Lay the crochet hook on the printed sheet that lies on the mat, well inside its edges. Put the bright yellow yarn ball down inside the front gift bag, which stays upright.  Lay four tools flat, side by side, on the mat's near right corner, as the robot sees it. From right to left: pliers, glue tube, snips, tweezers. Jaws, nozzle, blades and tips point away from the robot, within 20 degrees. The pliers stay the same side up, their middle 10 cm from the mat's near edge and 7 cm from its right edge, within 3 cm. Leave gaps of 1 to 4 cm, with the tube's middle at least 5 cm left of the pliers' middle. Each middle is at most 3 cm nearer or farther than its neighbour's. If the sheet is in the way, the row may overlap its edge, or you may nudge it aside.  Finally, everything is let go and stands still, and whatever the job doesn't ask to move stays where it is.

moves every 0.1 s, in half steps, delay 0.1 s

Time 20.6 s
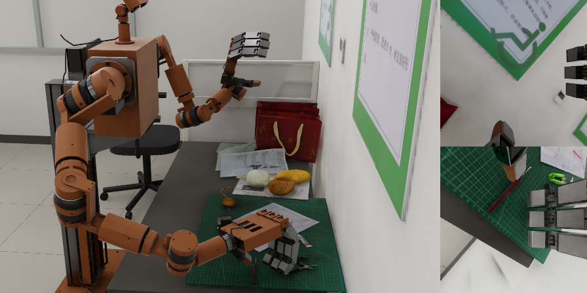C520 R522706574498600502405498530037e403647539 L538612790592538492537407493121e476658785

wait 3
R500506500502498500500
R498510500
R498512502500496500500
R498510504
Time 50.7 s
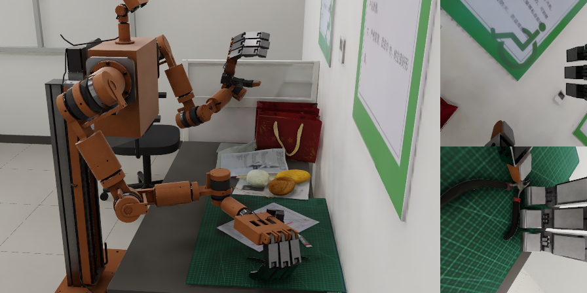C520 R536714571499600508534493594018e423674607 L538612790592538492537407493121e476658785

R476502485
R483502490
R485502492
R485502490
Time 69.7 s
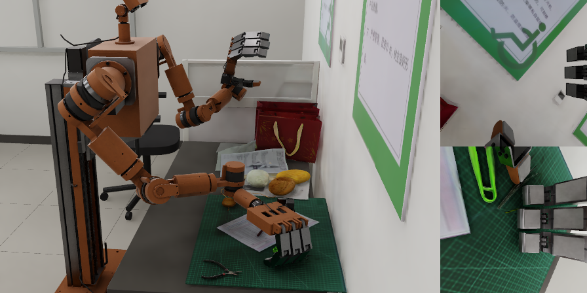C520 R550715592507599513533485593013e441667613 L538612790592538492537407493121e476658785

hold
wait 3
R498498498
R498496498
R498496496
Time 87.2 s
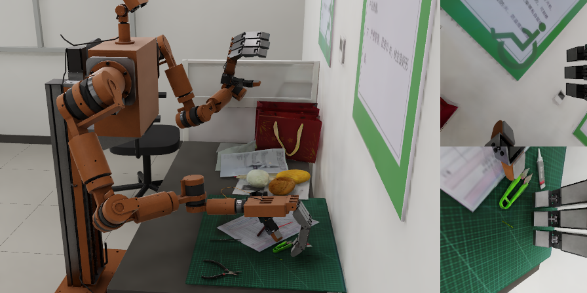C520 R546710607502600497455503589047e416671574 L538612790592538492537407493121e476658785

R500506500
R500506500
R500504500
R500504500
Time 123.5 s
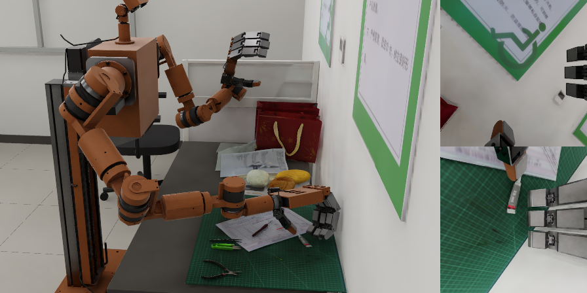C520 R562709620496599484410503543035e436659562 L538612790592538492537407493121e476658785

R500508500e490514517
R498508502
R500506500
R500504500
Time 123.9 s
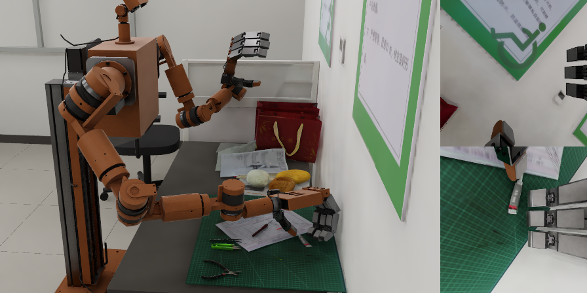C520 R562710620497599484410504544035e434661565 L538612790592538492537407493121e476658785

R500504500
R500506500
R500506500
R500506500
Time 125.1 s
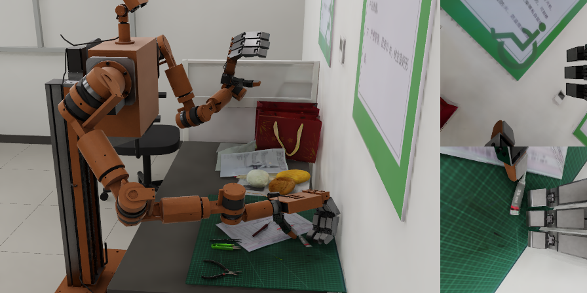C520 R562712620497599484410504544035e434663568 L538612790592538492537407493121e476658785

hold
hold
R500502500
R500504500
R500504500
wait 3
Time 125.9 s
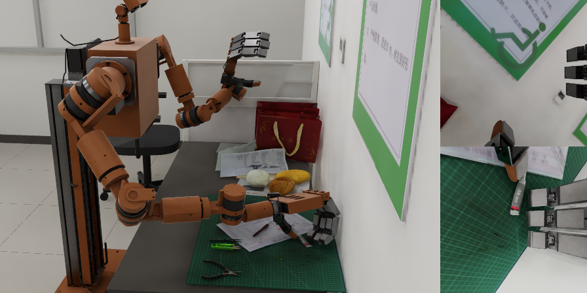C520 R563713620497599485410504544035e434663568 L538612790592538492537407493121e476658785

hold
R498504500502502504494
R498504498503502508494
R498504498501502508495
R500504498501500506493
R500502496
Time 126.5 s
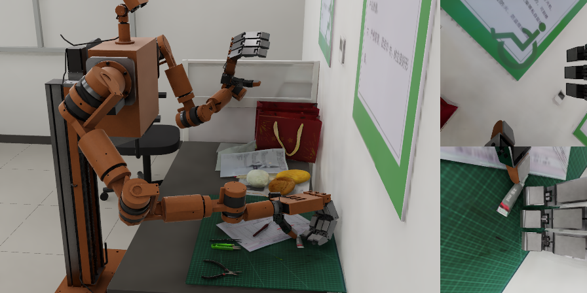C520 R562714620492599487411498545024e436661565 L538612790592538492537407493121e476658785

hold
R500500500498500500491
R500502500500500500491
hold
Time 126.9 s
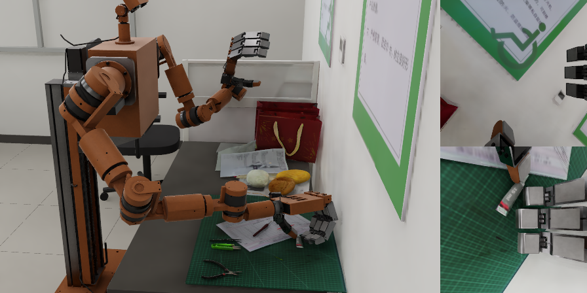C520 R562714620491599487410498544015e436660564 L538612790592538492537407493121e476658785

hold
hold
hold
hold
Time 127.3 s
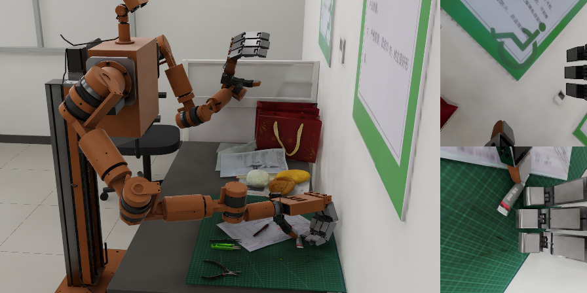C520 R562714620491599487411498545014e436660564 L538612790592538492537407493121e476658785

R502502496498506500500
R501500490498512500500
R500500482500522500500
R497502476500530500500
R494502479500536500500
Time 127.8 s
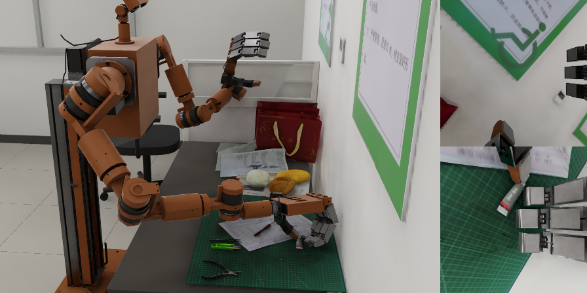C520 R562714617490599487417498555014e434661565 L538612790592538492537407493121e476658785

R492502481500538500500
R488502483502538500500
R486502483500538500500
R484504484500538502500e491522549
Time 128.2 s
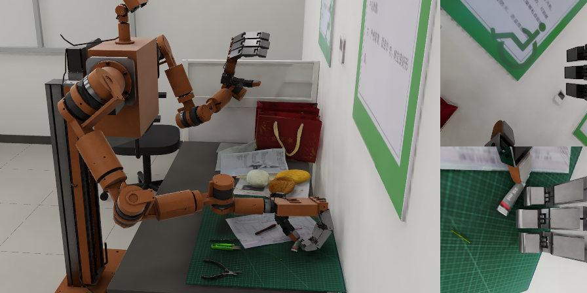C520 R560714613487599491435499576014e430666573 L538612790592538492537407493121e476658785

R486502485500538500500e498518553
R488502485500538500500
R488502483500540500500
R486502485500540500500
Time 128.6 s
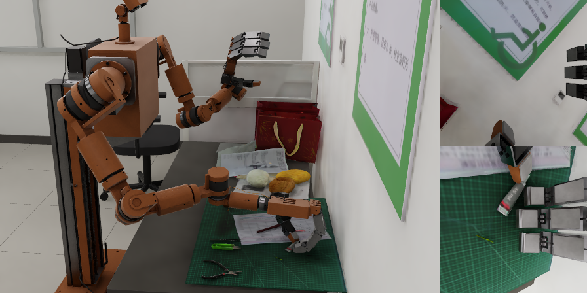C520 R558714609485599495458499591014e430670584 L538612790592538492537407493121e476658785

R486502485500538500500
R486500483500538500500
R486500481500538502500
R482500484500530502500
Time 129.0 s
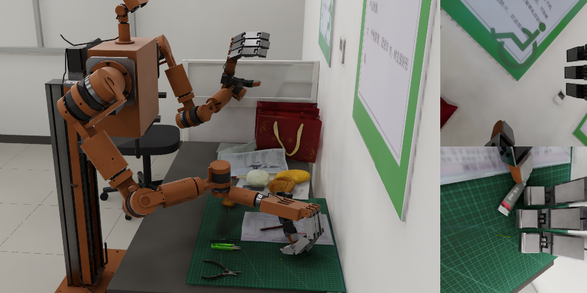C520 R555714606485599499485498599014e432672597 L538612790592538492537407493121e476658785

R478500486500522500500
R476502485500520500500
R483502490500514500500
R481502490500510500500
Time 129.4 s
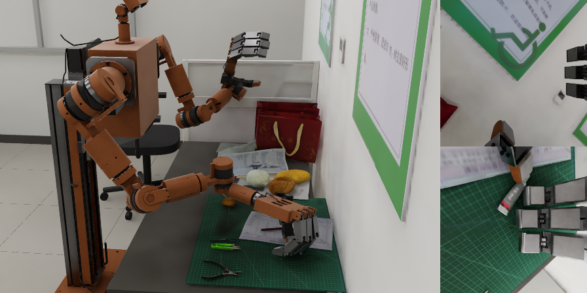C520 R551714603485599502501499600014e434671604 L538612790592538492537407493121e476658785

R477502489500512500500
R474502487500512502500
R477500489500510502500
R479502488500510500500
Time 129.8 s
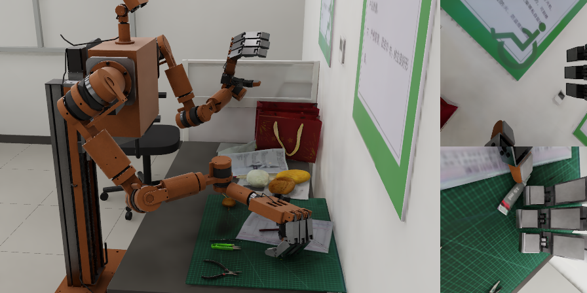C520 R547714600485599503509499600014e433672605 L538612790592538492537407493121e476658785

R483502492500506500500
R485502494500506500500
R485502494500506500500
R485502492500506500500
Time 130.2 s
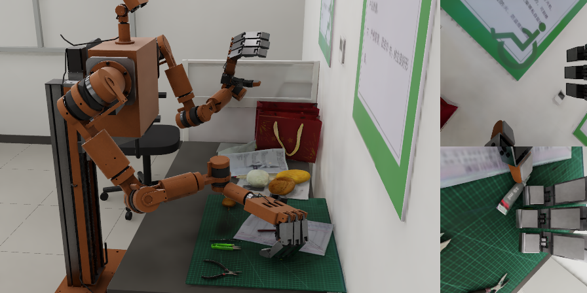C520 R543714599485599503514499599014e432672606 L538612790592538492537407493121e476658785

R485502492500506502500
R487500493500506502500
R487500495500506500500
R489502495
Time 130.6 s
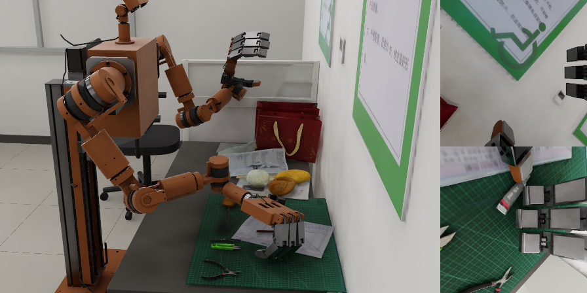C520 R541714597485599504518499598014e431672606 L538612790592538492537407493121e476658785

R491502495502504500500
R491502495
R492502497500504500500
R492502497
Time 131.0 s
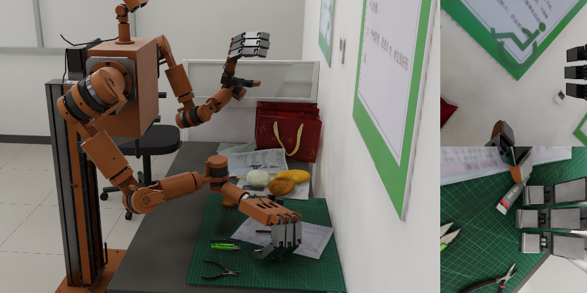C520 R539714596486599505521498598014e430673607 L538612790592538492537407493121e476658785

R494500497
R496502498500502502500
R496502498
R496500496500504500500
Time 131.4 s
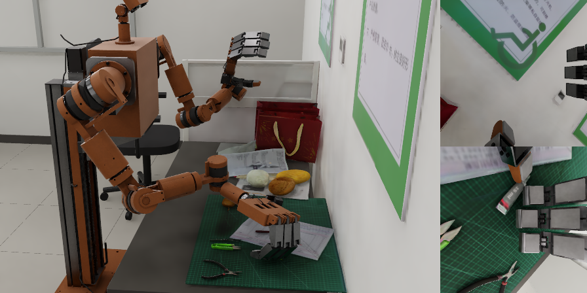C520 R538714596485599505522499597014e430673607 L538612790592538492537407493121e476658785

R494502497
R494502499
R496500498
R496502498502502500500
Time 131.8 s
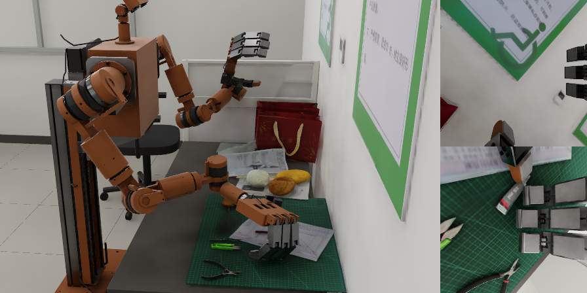C520 R537714595486599505524499597014e430673607 L538612790592538492537407493121e476658785

R494502499
R494500497500504500500
R494502497
R496502498
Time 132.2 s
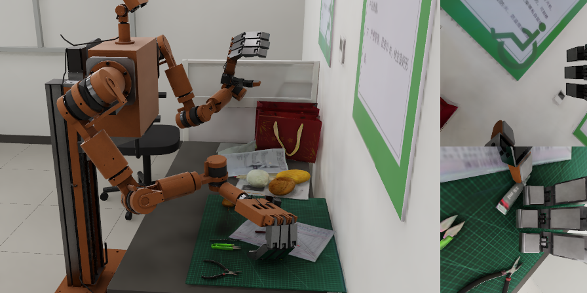C520 R536714594486599505526499597014e430673607 L538612790592538492537407493121e476658785

hold
hold
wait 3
R492500497500504500500
R483500496500508500500
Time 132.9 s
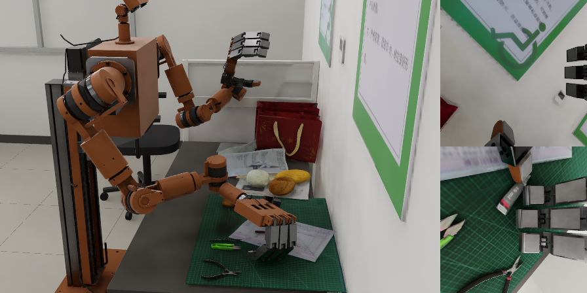C520 R535714594486599505526499596014e429673608 L538612790592538492537407493121e476658785

R475500493500510502500
R473500493500510502500
R473500493500510500500
R473500493500510500500
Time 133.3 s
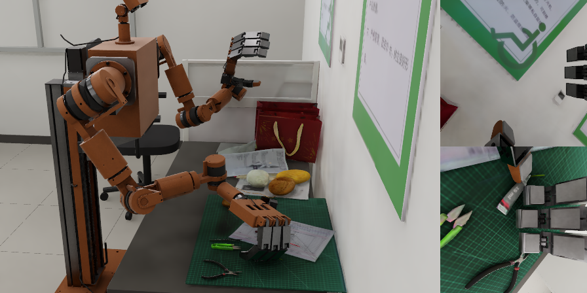C520 R530714593486599506533499594014e428673609 L538612790592538492537407493121e476658785

R471500493500510500500
R471500495500508500500
R471500495500508500500
R471500495500508500500
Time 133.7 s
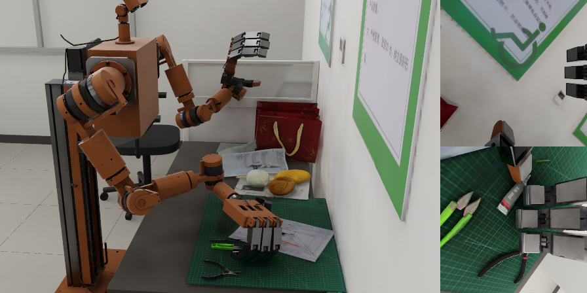C520 R524714591486599507539499592014e426674610 L538612790592538492537407493121e476658785

R479500496
R480500498500504500500
R476500499500506500500
R475500497
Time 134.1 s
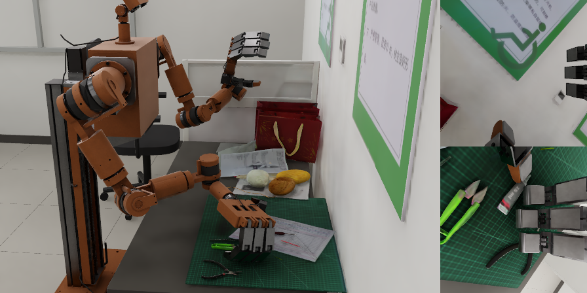C520 R520714591487599508543499590014e424674610 L538612790592538492537407493121e476658785

R478500498500504500500
R480500498
R486500500
R486500500500502500500
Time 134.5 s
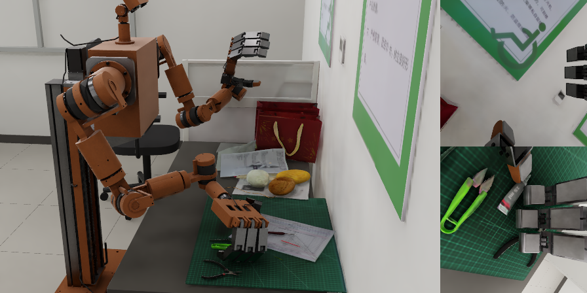C520 R515714591487599508545498589014e421675610 L538612790592538492537407493121e476658785

R486500498
R486500500500504500500
R488500499
R488500499
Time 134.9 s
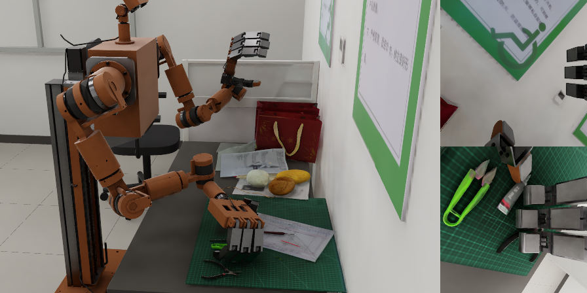C520 R512714590487599509547498588014e419675610 L538612790592538492537407493121e476658785

R490500499
R490500499500502500500
R492500499
R492500501
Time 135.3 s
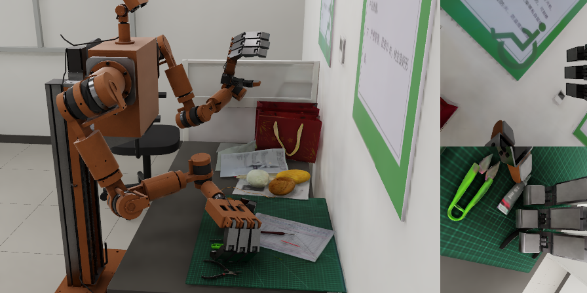C520 R510714590488599509548498588014e418676610 L538612790592538492537407493121e476658785

R492500501500502500500
R494500499
R496500498
R496500500
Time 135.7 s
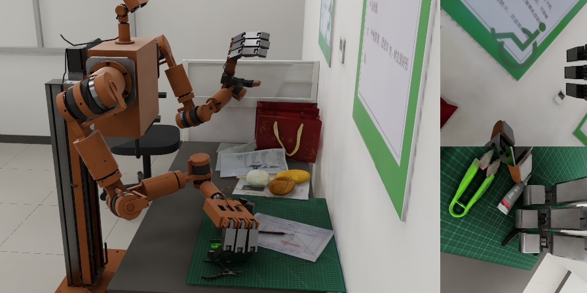C520 R509714590488599509549498587014e417676610 L538612790592538492537407493121e476658785

R494500501
R494500501
R496500500500502500500
R496500498
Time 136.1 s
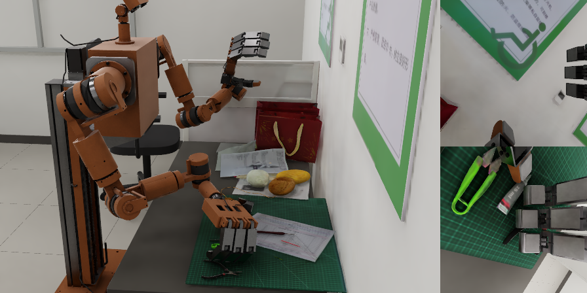C520 R508714590488599509549498587014e416676610 L538612790592538492537407493121e476658785

R494498499
R494500499
R494500499
R494500501500502500500
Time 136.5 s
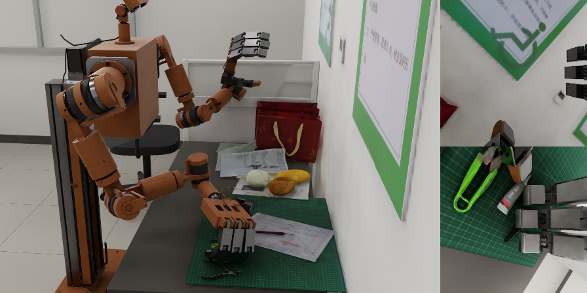C520 R507714590488599509549498587014e416676610 L538612790592538492537407493121e476658785

hold
hold
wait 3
R500498500500500500508
R500498502500500500508
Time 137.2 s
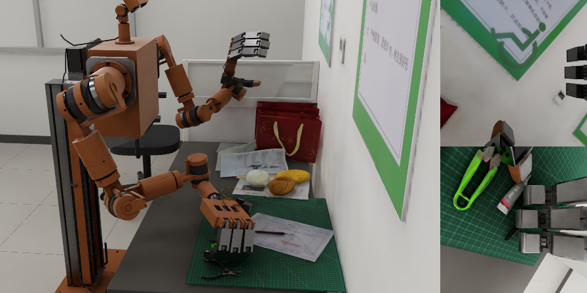C520 R506714590488599509550498586017e416676610 L538612790592538492537407493121e476658785

R502496504
R502496504
R502492502
R502490502
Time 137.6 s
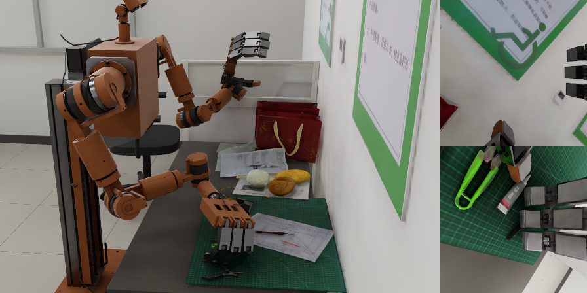C520 R506714590487599509550499586022e416676611 L538612790592538492537407493121e476658785

R500484502
R500478500
R502474500
R502472500
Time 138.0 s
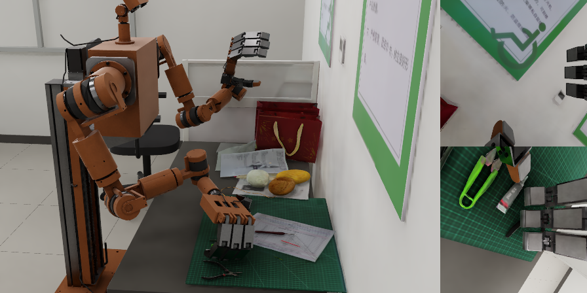C520 R506711591487599509550499587022e416676611 L538612790592538492537407493121e476658785

R502482500
R502494500
hold
hold
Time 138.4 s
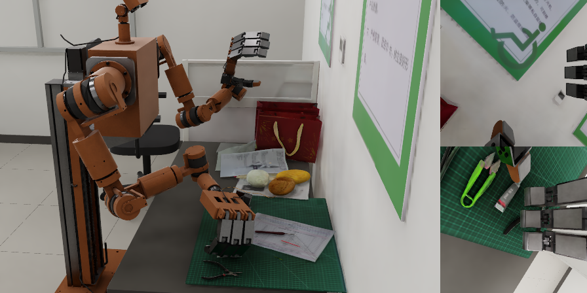C520 R506708591487599509550499586022e416676611 L538612790592538492537407493121e476658785

R503496512500498500500
R507494523502496498500
R509496529502494498500
R508498521
R508496521500496498512
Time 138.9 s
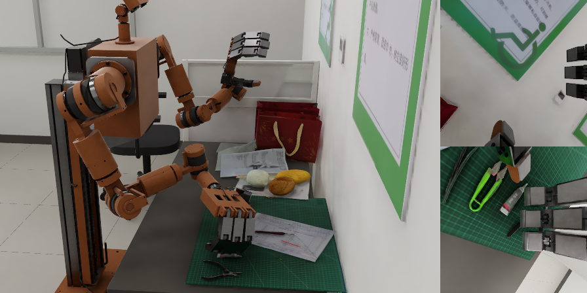C520 R507707595487599510548498588022e416676612 L538612790592538492537407493121e476658785

R507494525500494498512
R507494529502492498500
R509496529502494498500
R509496527502494498500
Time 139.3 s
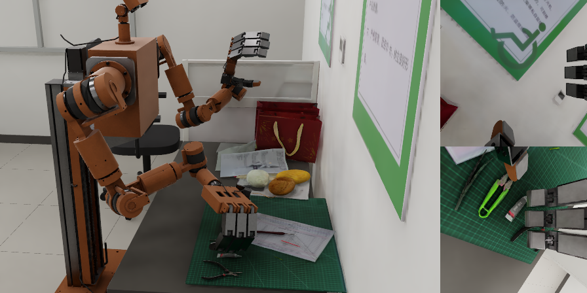C520 R508707600488599509545497589033e417676614 L538612790592538492537407493121e476658785

R509496527500494498500
R509496527500494498500
R509496527502494498500
R509496527502494498509
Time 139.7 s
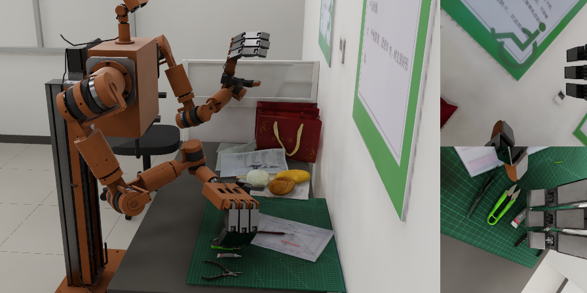C520 R510706605488599509541496591033e417675616 L538612790592538492537407493121e476658785

R509494527500494498509
R509494527500494498500
R509496527502494498500e512498499
R509496529502494498500e514498496
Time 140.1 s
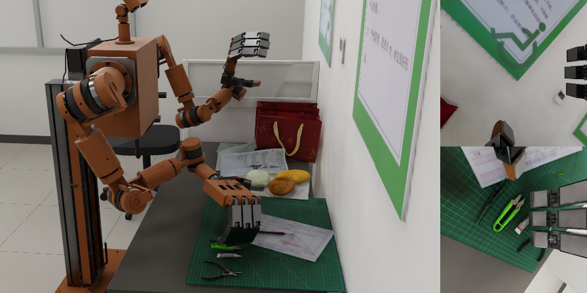C520 R512705611489599509537495593042e418675618 L538612790592538492537407493121e476658785

R507496529502494498500
R507494527502494498500
R509494527500494498500
R506496517
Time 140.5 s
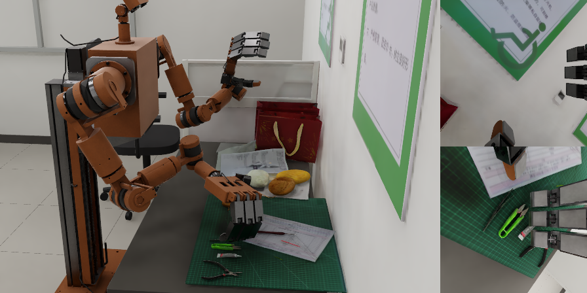C520 R513704617490599510532494594042e419675618 L538612790592538492537407493121e476658785

R506498517502496500505
R507498525502494498505e512498497
R509498529502494498500e516498498
R509498527500494498500
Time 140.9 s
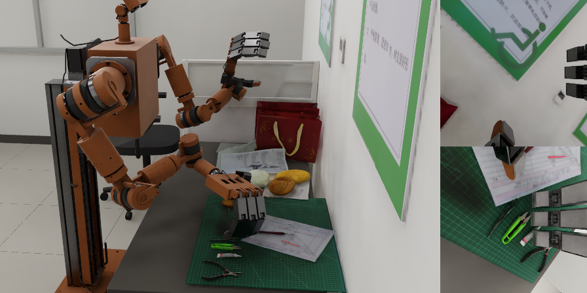C520 R515704622490599510529493595047e421674619 L538612790592538492537407493121e476658785

R509496527500494498500
R509496529502494498500
R509496529502494498500
R509498529502494498500
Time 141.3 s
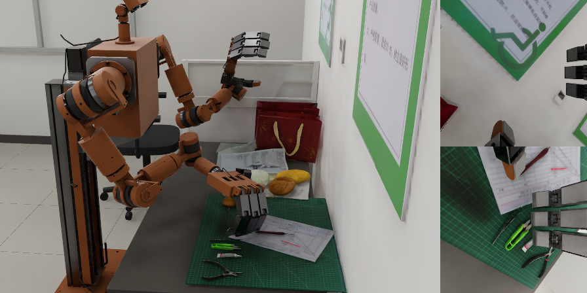C520 R516704627491599510525492596047e422674621 L538612790592538492537407493121e476658785

R506498517e515498494
R506498517500496500500e517498492
R509500523500494498500
R509500527500494498500
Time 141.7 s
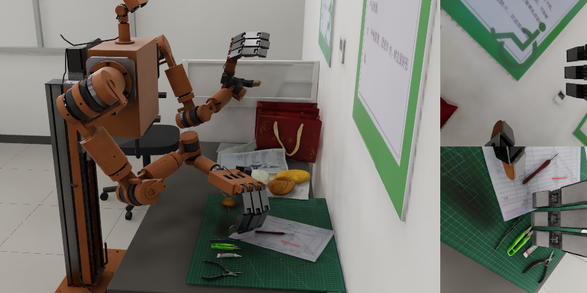C520 R518703631492599510522492597047e424673621 L538612790592538492537407493121e476658785

R507500527502494498500
R509498529502494498500
R509498529502494498500
R509498529502494498500e514496502
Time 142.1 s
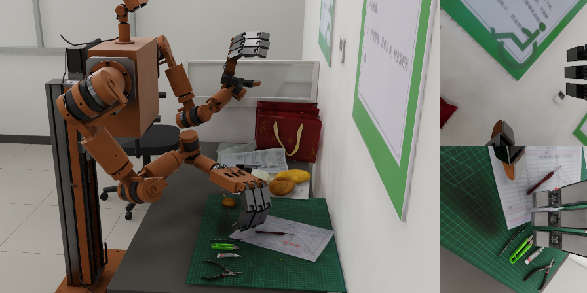C520 R519704637492599511518491598047e425672623 L538612790592538492537407493121e476658785

R507500527500494498500e514496500
R506500517
R506500517500496500500
R507498525502494500500
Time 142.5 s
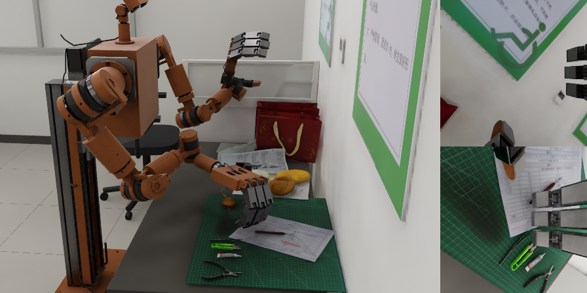C520 R520704642493599511514491599047e427672624 L538612790592538492537407493121e476658785

R507498527502494498500
R509500525502494498500
R509500523502494498500
R506498521
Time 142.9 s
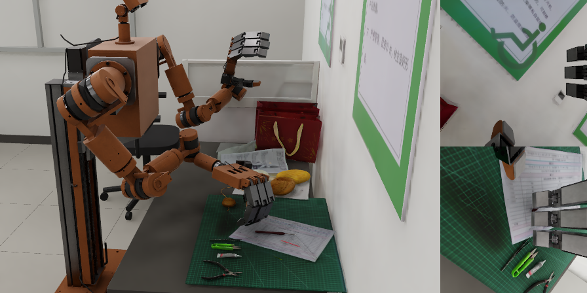C520 R522704647493599511510489599047e428671626 L538612790592538492537407493121e476658785

R504498520500496498500
R506500517
R506500515500496500500
R504498516
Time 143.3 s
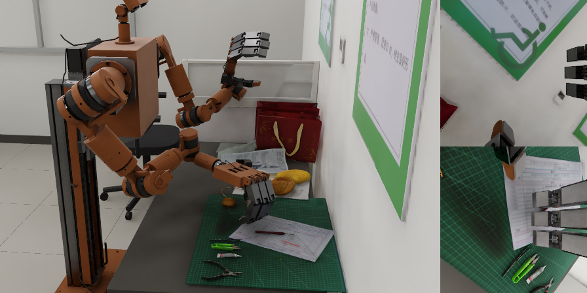C520 R523704651493599511507489599047e428670627 L538612790592538492537407493121e476658785

R504500514502496498500
R503500510
R503498508
R503498510
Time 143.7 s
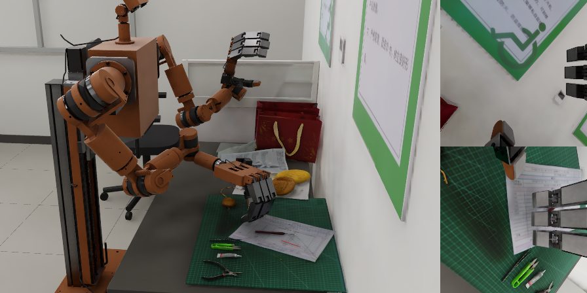C520 R524704653494599512505489599047e428670628 L538612790592538492537407493121e476658785

R503498510500498500500
R503500508
R503500508
R503498508500498500500
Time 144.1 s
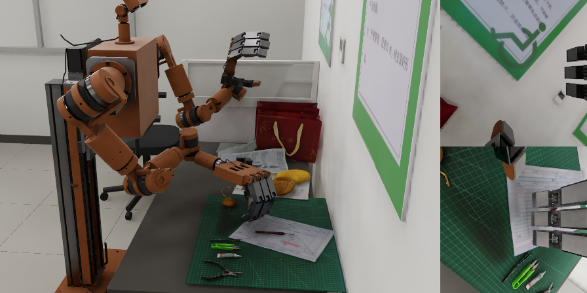C520 R524704654494599512505489599047e429670629 L538612790592538492537407493121e476658785

R503498508
R503500506
R503498506502498498500
R503498506
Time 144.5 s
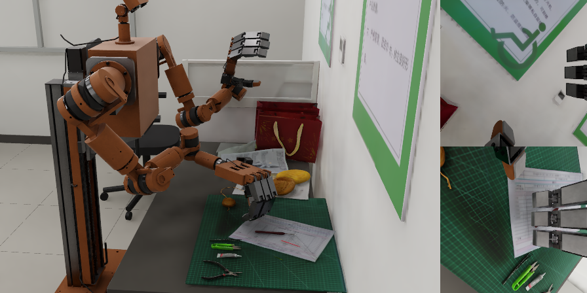C520 R524704655493599512504489599047e429669630 L538612790592538492537407493121e476658785

R503500506
R501500506
R501500506
R503498506500498500500
